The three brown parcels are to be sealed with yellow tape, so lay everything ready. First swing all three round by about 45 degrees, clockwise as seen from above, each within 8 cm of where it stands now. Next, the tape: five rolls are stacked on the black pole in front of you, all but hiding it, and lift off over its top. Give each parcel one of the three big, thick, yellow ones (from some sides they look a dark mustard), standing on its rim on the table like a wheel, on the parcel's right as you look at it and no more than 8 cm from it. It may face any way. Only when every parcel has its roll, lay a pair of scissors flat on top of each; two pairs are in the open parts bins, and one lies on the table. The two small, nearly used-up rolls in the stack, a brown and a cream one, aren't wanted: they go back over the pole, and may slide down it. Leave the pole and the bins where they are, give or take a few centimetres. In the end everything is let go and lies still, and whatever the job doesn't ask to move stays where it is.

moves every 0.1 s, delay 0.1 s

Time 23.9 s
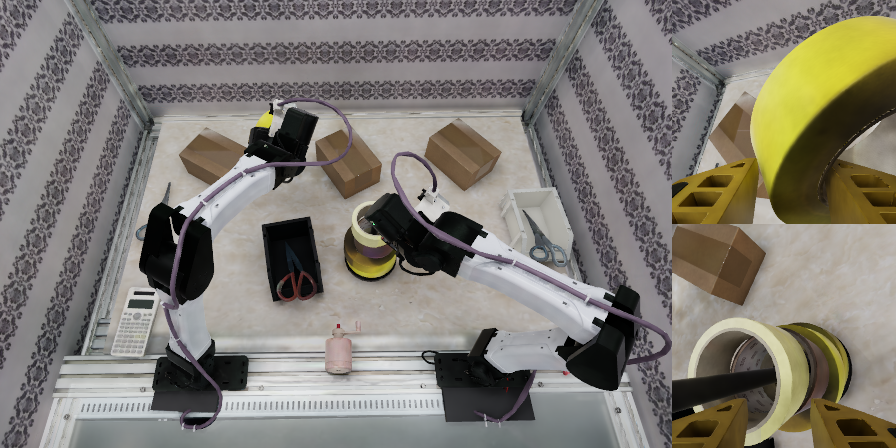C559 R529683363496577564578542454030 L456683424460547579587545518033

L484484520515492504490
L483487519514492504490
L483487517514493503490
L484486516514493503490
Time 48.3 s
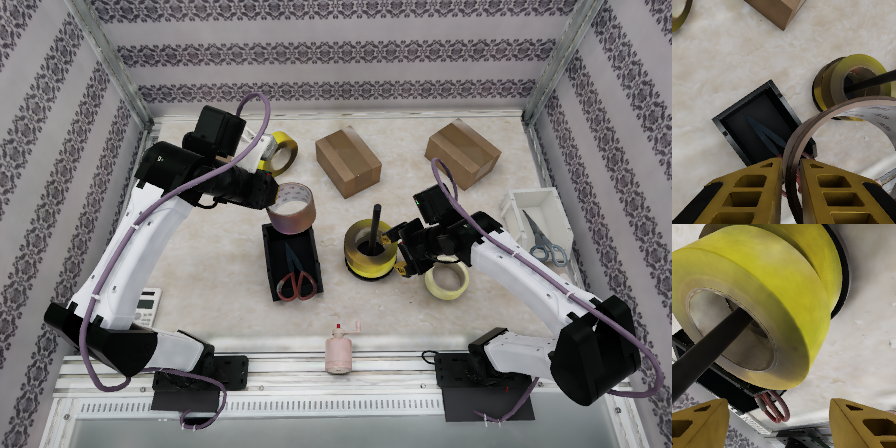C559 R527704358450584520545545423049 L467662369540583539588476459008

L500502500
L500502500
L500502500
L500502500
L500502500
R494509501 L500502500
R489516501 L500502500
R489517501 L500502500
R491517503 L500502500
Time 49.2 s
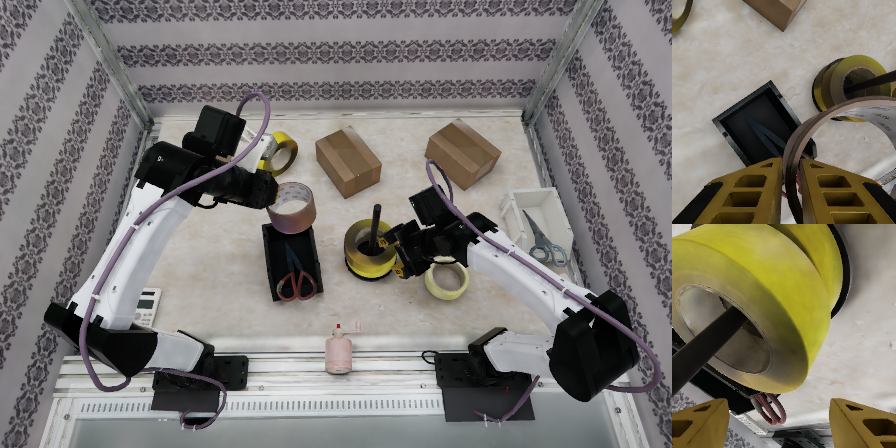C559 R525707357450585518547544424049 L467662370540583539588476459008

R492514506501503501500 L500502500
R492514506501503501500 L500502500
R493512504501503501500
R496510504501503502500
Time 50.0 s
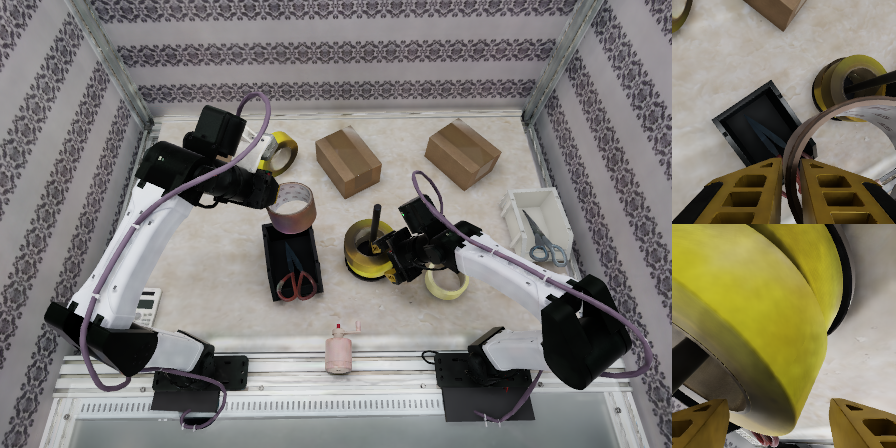C559 R523715358451585519547544424049 L467662370540583539588476459008

R498506503
R498503502
R499502502
R499503501
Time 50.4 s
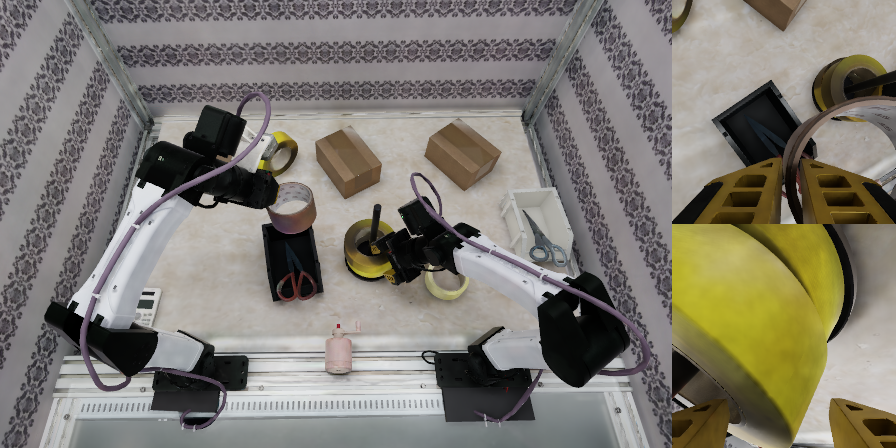C559 R522716358450585519547545424049 L467662370540583539588476459008

R500502500
hold
hold
hold
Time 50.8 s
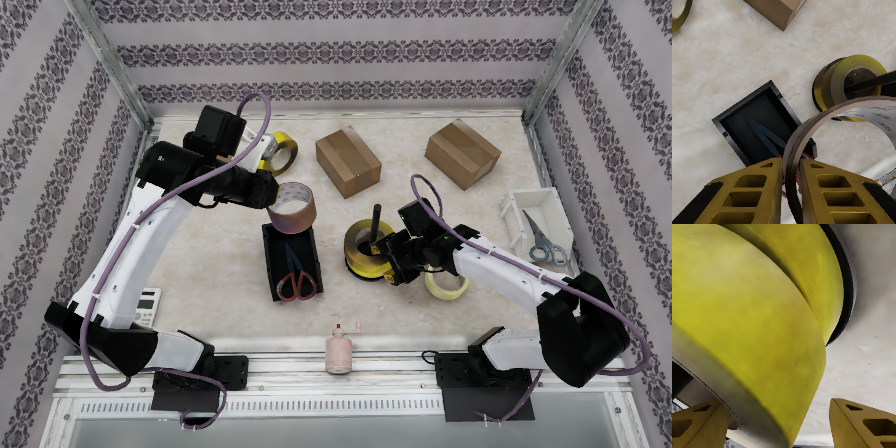C559 R522717358450584520546545423049 L467662370540583539588476459008

hold
hold
R500500500500500500460
R500500500500500500460
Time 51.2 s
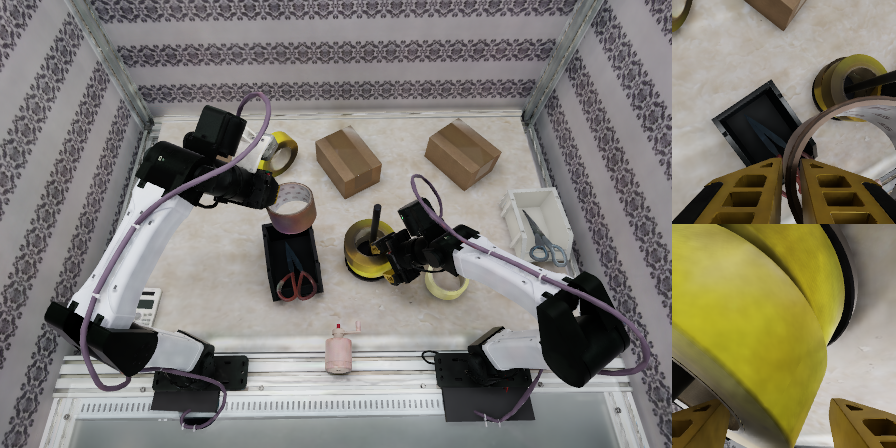C559 R522717358450584520545546423042 L467662370540583538588476459008

R501501498499500499465
R501501498499500499466
R501501498499500499466
R501501498
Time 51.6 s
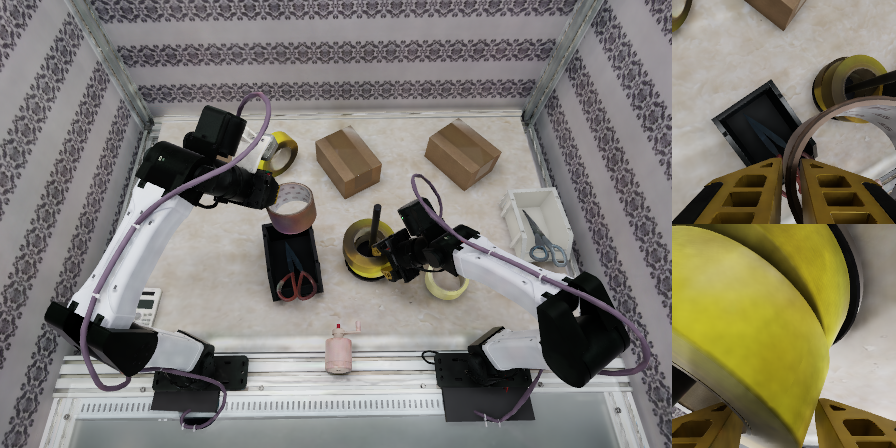C559 R522716359449584521545546423035 L467662370540583538588476459008

R501501498
R501501499
R501501499
R501501499
R501501498
R501501498
R498481503503499502490
R496461508507498506490
R496443507507498506490
R495424509509498507490
R491430512511498508490
R492429510510497508490
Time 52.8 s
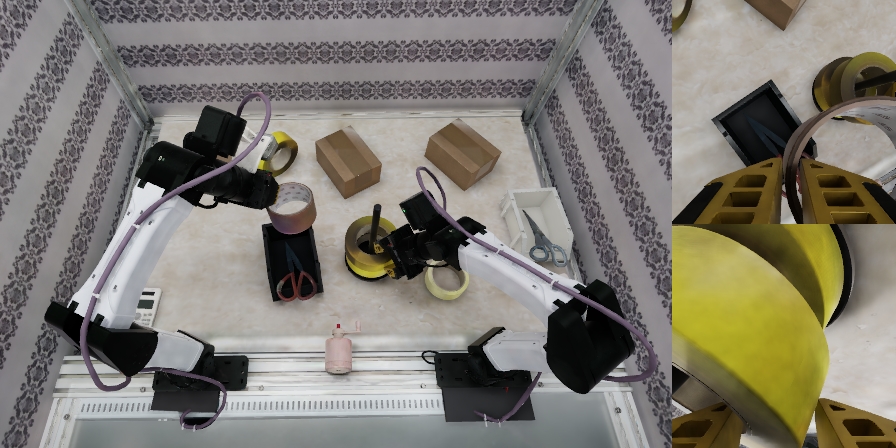C559 R522708358451585520545545423035 L467662370540583538588476459008

R496432505507497505490
R497424504506498505490
R496418505507498506490
R497421504512498508490
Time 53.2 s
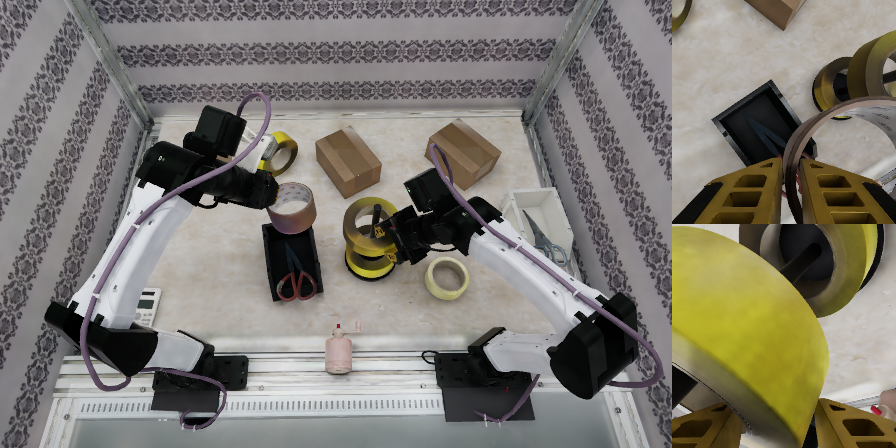C559 R521691359449583522544547424035 L467662370540583538588476459008

R498427503516498510490
R501432502522498512490
R504427503528498514490
R517430506530498510490
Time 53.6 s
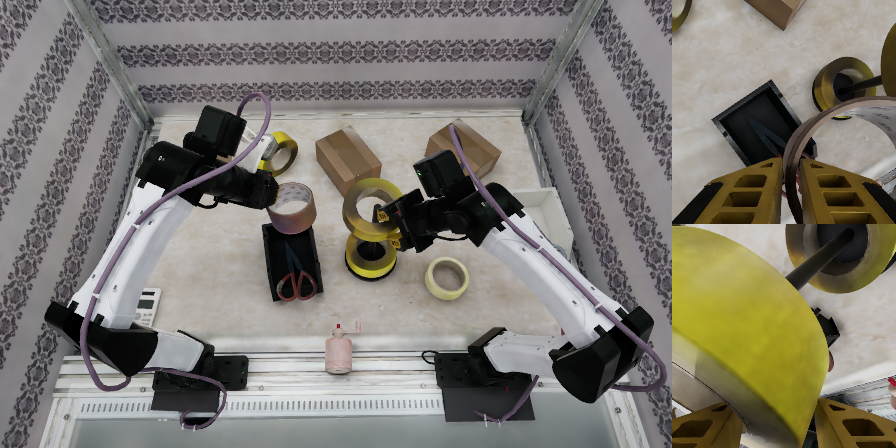C559 R522677359446579528542555428034 L467663370540583538588476459008

R528437510529497505490
R535447513527497500490
R537459516526496494490
R536467517526494490490
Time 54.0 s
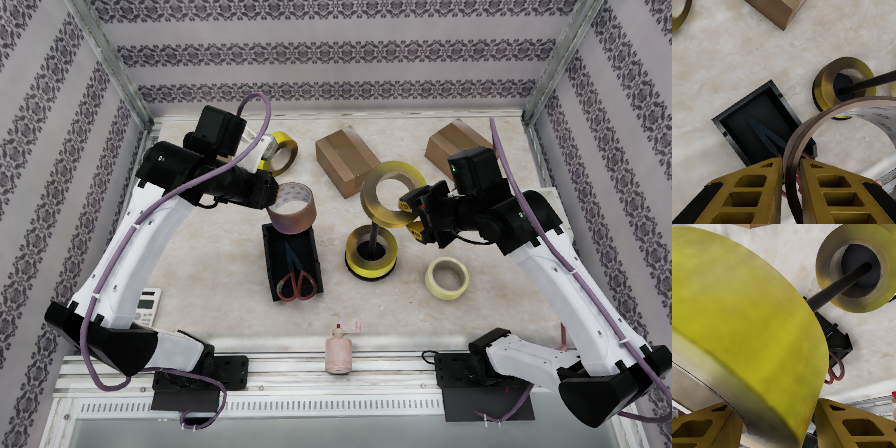C559 R532668361447574542542565437034 L467663370540583538588476459008

R526468515524493492490
R519469524526493490490
R513469532529493488490
R510471543531494486490
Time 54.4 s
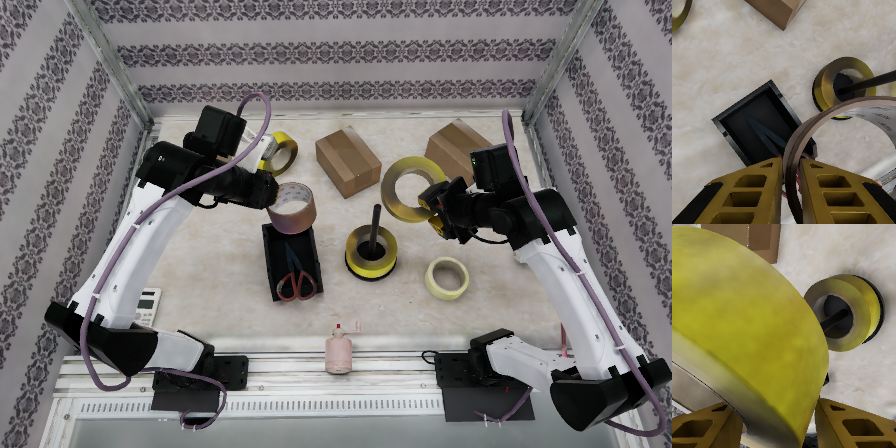C559 R541669364456577547553564444034 L467663370540583538588476459008

R507473554533495485490
R505477561533496484490
R505481562533497483490
R505483561532497482490
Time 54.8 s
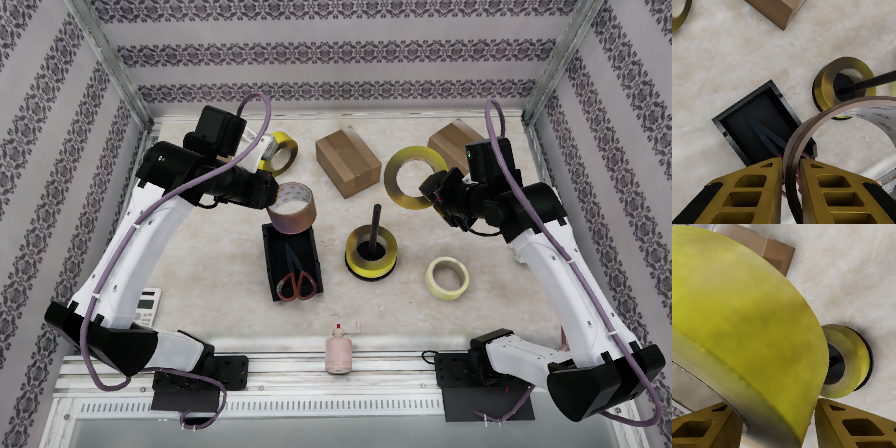C559 R544671374466576556567561457034 L467663370540583538588476459007

R505482561532497482490
R503480563532497482490
R503478564532498482490
R503477565531498481490
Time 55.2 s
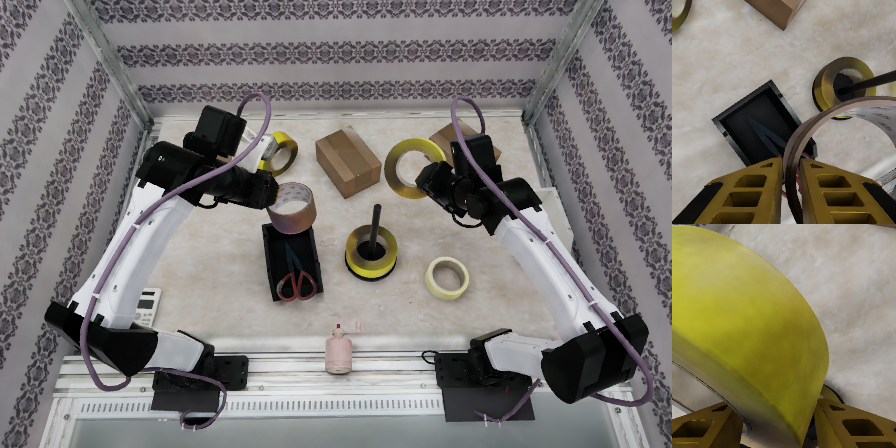C559 R547678386480574565581550468034 L467663370540583538588476459007

R504477565531499480490
R505477565530499480490
R505477564530500480490
R503469551526500487490
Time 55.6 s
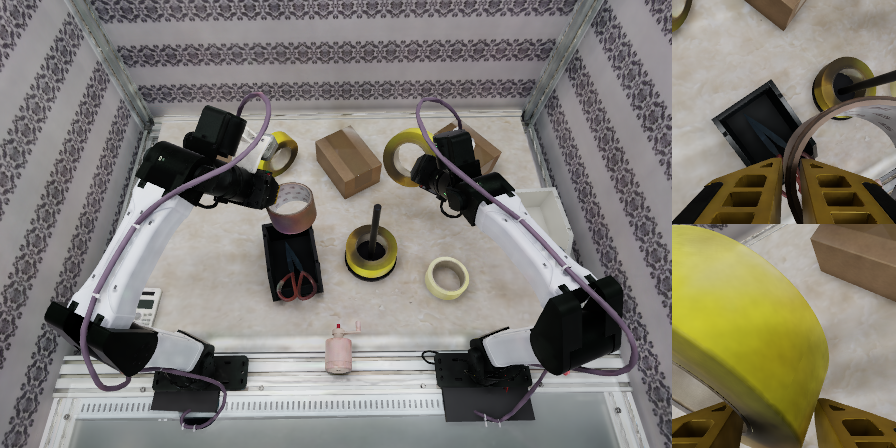C559 R549684400494569573591533476034 L467663370540583538588476459007

R503468551526501487490
R503468554526501485490
R501467548525501489490
R502470548524501488490
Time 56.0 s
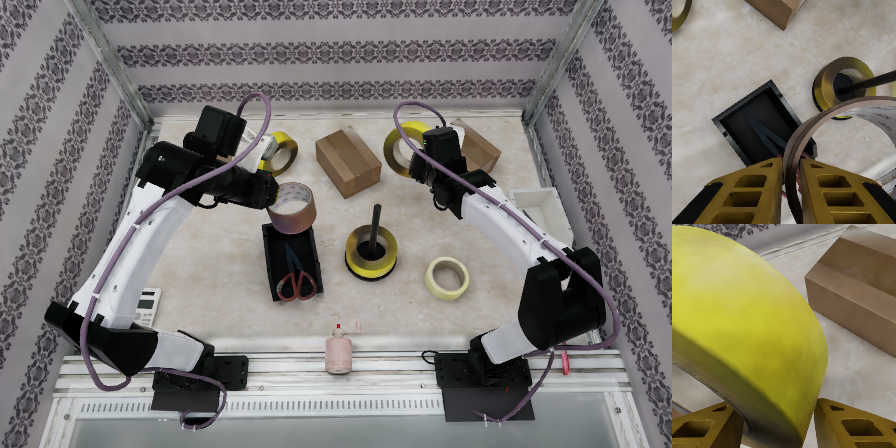C559 R550689410505563578597517480034 L467663370540583538588476459007

R502465546524502489490
R502464547525502489490
R500463539522502494490
R500458537522502495490
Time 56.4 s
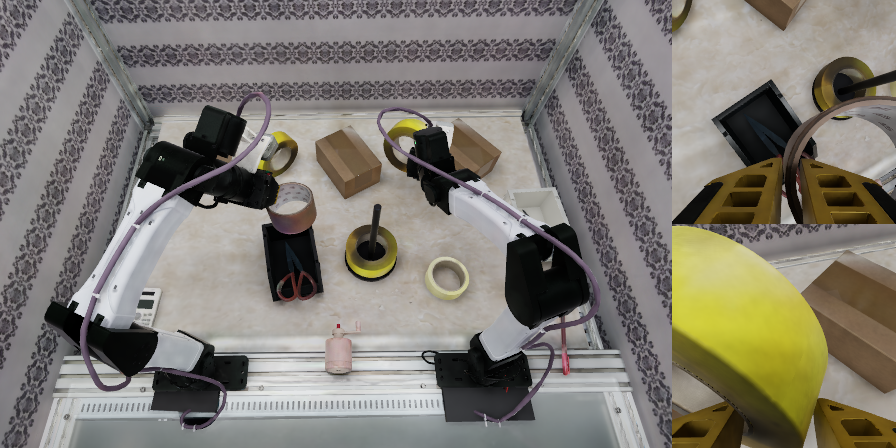C559 R551694417513558580598503482033 L467663370540583538588476459007

R499454536523502497490
R499454536523502497490
R499455535522502498490
R498453533522502499490
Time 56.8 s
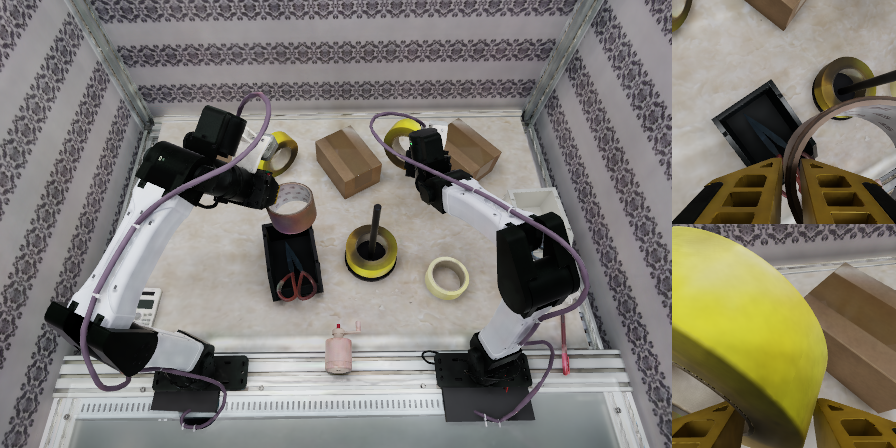C559 R552697421517555582598494483033 L467663370540583538588476459007

R498451533522502500490
R498450533522502501490
R498450533522502501490
R499449531522502502490
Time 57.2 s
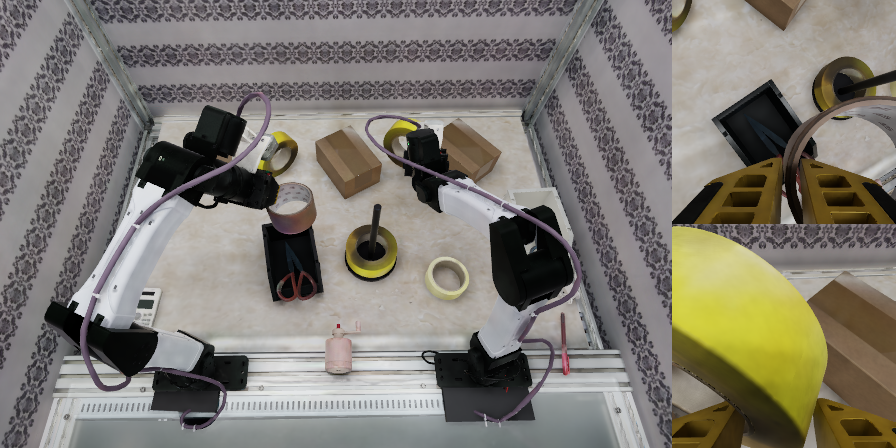C559 R552699424519552583598489484033 L467663370540583538588476459007

R499449528521502503490
R499448526521502504490
R499448524520503505490
R499449524520503505490
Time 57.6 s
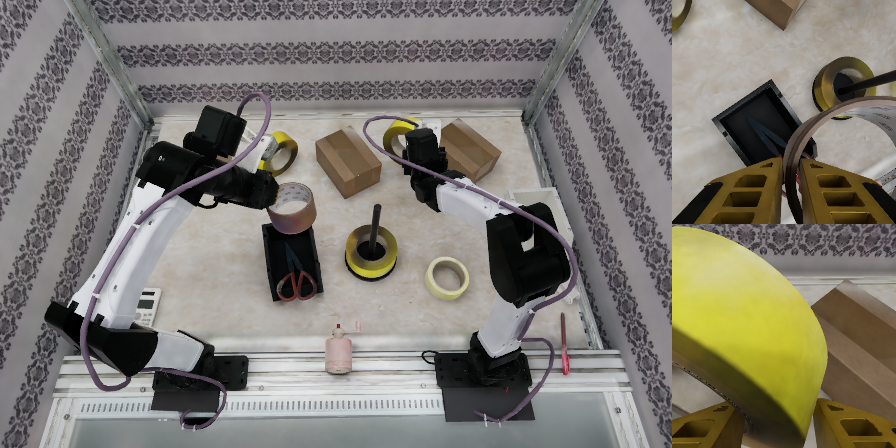C559 R552699426520550584598487485033 L467663370540583538588476459007

R499450523519503506490
R499454521518502506490
R499464516515502505490
R498475510511501504490
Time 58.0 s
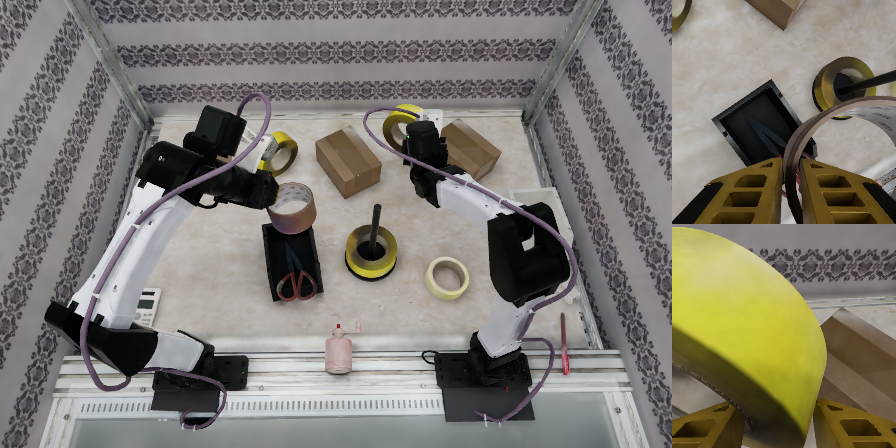C559 R551691429520543588598490483033 L467663370540583538588476459007

R499484506507500502490
R499489504505500502490
R499492503504500502490
R499494502
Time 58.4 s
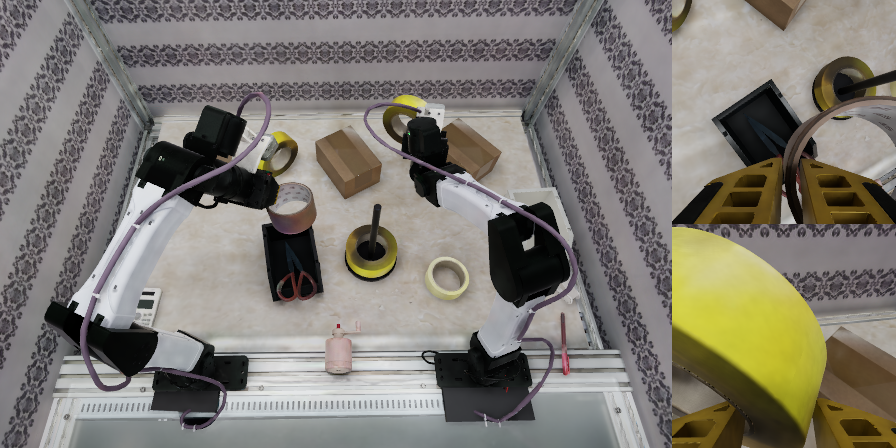C559 R551687431520537591598493482033 L467663370540583538588476459007

R500497501
hold
hold
hold
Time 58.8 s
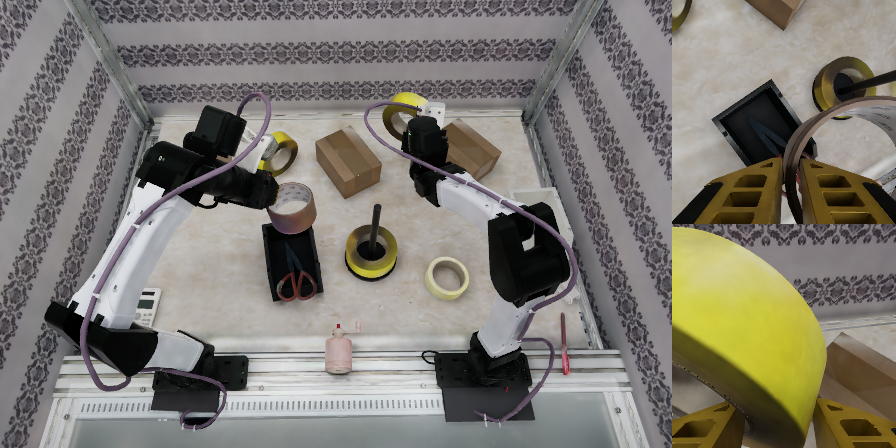C559 R551686432519536591598494481033 L467663370540583538588476459007

hold
R500515499500499500490
R500529499500498501490
R500545499500497501490
R500563497498497500490
R499562496496496499490
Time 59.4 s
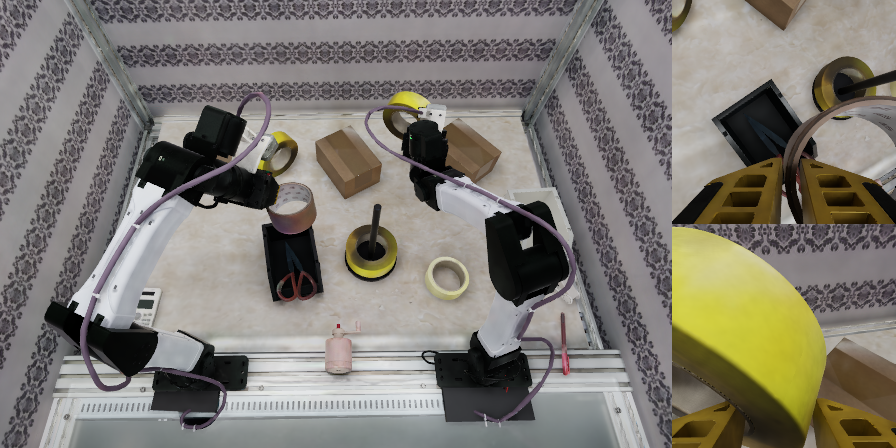C559 R551689432519532593598497481033 L467663370540583538588476459007

R497559496496496499490
R496549497498496500490
R496542498500496500490
R497542496499496500490
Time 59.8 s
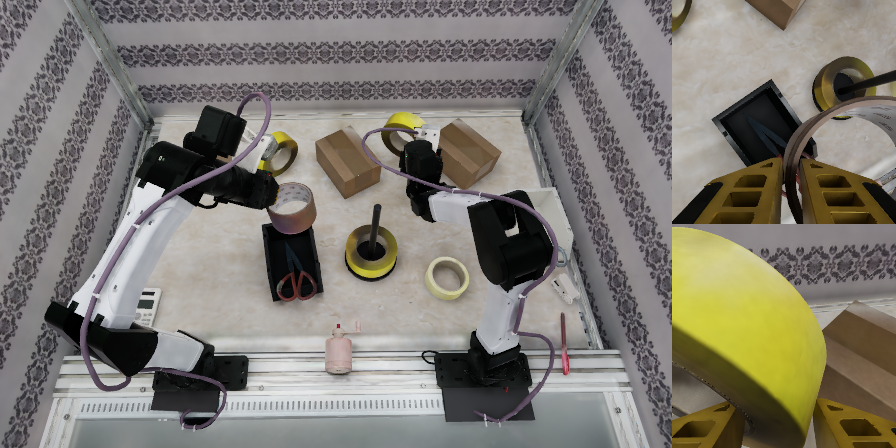C559 R552704432519534592598496481032 L467663370540583538588476459007

R498540494498496500490
R498537494497496499490
R499533493497497499490
R499531493497497499490
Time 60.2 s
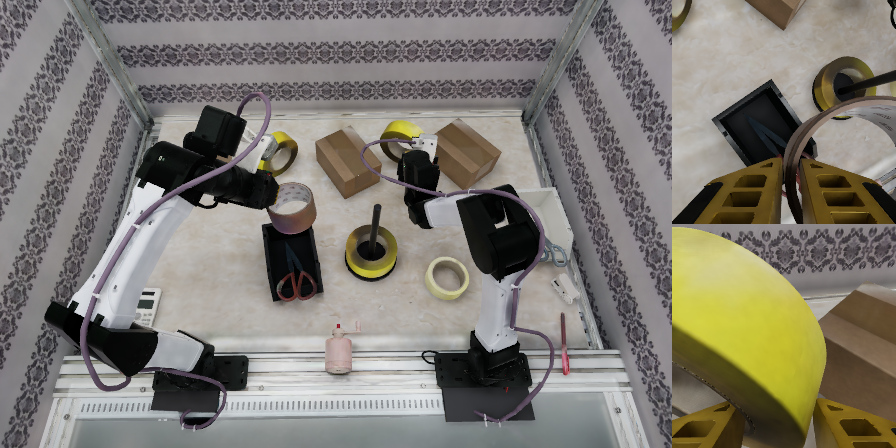C559 R551711433519532593598497482032 L467663370540583538588476459007

R499530492496497499490
R499530491495497499490
R500531491495497498490
R500532490495497498490
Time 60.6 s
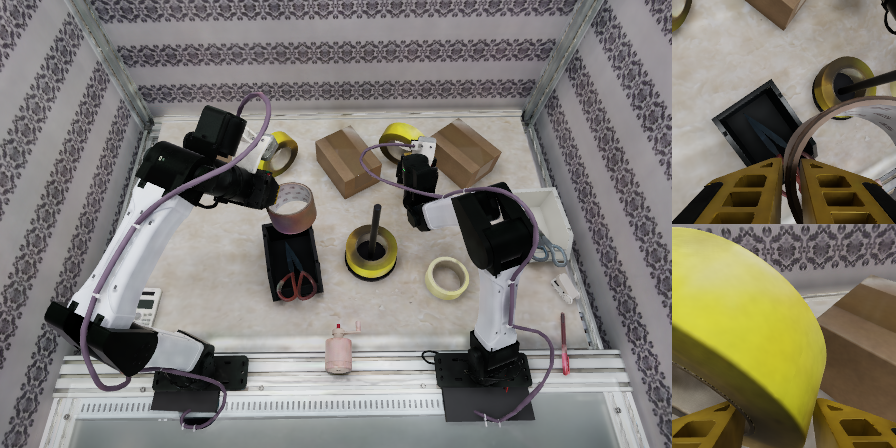C559 R551714434518531593598498482032 L467663370540583538588476459007

R500532490494497498490
R500530489494497498490
R500526490494497498490
R500523490494497498490
